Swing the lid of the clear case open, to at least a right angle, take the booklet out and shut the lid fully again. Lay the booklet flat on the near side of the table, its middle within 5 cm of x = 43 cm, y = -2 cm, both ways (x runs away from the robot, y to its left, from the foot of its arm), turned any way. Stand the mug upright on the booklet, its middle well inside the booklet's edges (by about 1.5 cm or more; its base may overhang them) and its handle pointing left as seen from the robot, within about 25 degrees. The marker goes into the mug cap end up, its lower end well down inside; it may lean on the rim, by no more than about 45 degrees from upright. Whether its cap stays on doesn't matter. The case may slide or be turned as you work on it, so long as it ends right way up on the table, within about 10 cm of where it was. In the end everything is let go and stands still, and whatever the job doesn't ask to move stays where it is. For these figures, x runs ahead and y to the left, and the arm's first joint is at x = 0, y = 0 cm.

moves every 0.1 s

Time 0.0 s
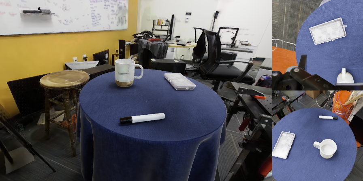C527 R562456393509597520482522404088e664395328

R499506501498495499500
R498513502497491497500
R495526504493481495500
R492538507490473493500
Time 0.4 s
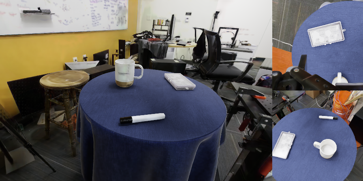C527 R562458393511597519490521403088e664395329

R487552509486463491500
R484561510482456489500
R482567510481451488500
R480569511480449487500
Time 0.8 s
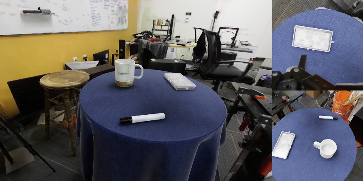C527 R561475396518598511531505405088e655394335

R479570511480448487500
R479569511480448487500
R478568512480449487500
R477569513480450487500
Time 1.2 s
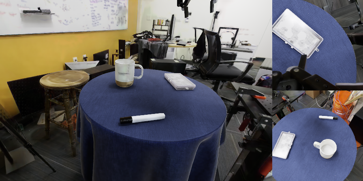C527 R558499399531595505577477440088e636396342

R477571513481454488500
R477574514482457489500
R479575513485463491500
R481575512487467492500
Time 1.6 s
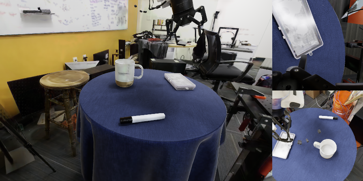C527 R554522401541591504590460482088e618402348

R483574511490473494500
R485572511492478495500
R488563512494482496500
R489554513496485497500
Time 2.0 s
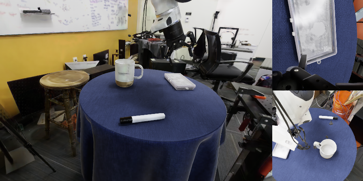C527 R552544402546589505588454505088e605411352

R490540512497488498500
R490528511498491499500
R491515510499494500500
R492506509499496501500
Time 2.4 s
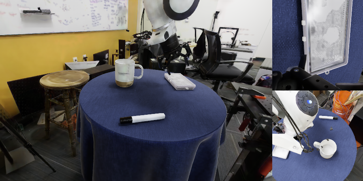C527 R551553403548587507587451512088e599416354

R493501508500497502500
R493499508500497502500
R494499507500497501500
R495499506
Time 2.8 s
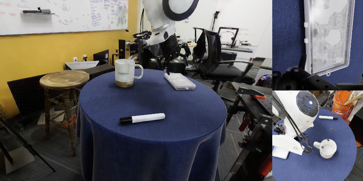C527 R550553404548588507587452513088e598417355

R496499505
R497500503
R499501502
hold
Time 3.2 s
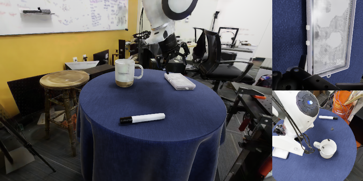C527 R550553405547588508587452514088e598417355

hold
hold
hold
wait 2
R499503501505502501500
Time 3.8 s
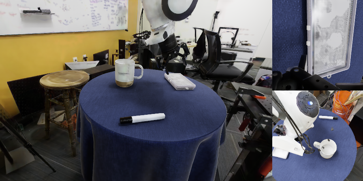C527 R549553405547588508587452515088e598417355

R499507502510503502500
R501513504518505502500
R505518503523505502500
R507520501526506502500
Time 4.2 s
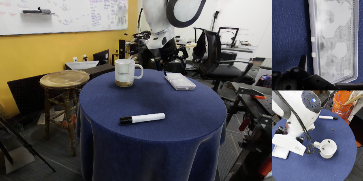C527 R548557407545587521588453506088e596418353

R508520500527506503500
R508519501524506503500
R508519502520505502500
R508514502515505502500
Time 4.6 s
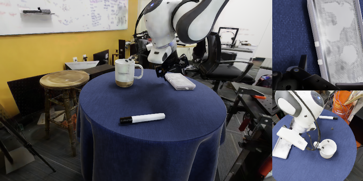C527 R549563407544582538589455493088e592421348

R508510502511504502500
R509506502507503502500
R511504502505503502500
R513501502504503501500
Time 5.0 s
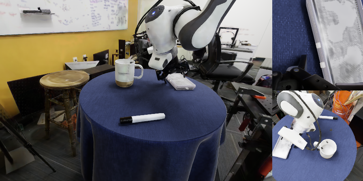C527 R551566408544580541589456490088e590423347

R513499501504503501500
R514498500503502501500
R514498500503502501500
R516498499503502501500
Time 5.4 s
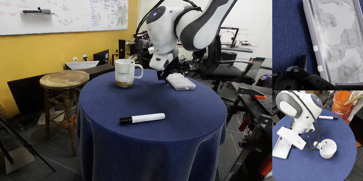C527 R552566409544579542589456490088e590422347

R517498499502503501500
R518498498502503501500
R500500500500500500500
hold
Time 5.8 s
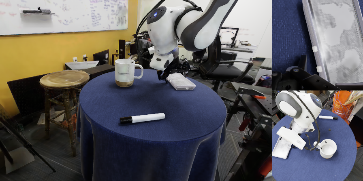C527 R552566409544579543589456490088e590422347

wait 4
R501498499501502501500
R502497497502504501500
R503497497502504501500
R505497497502504501500
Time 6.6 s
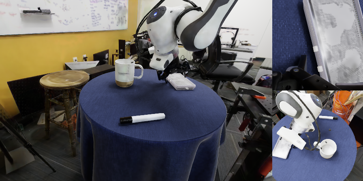C527 R552566409544579542589456490088e590422347

R507497497502504501500
R509498497502503501500
R512498498502503501500
R513498498502503501500
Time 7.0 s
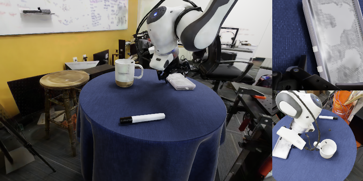C527 R552567409544579542589457489088e590422347

R515498498502503501500
R517498498501503501500
R518497498
R518497498
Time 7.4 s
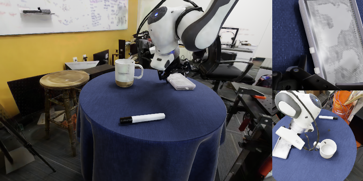C527 R553566409544579542589456488088e591422347

R518496498
R517494498
R515493498
R514491497
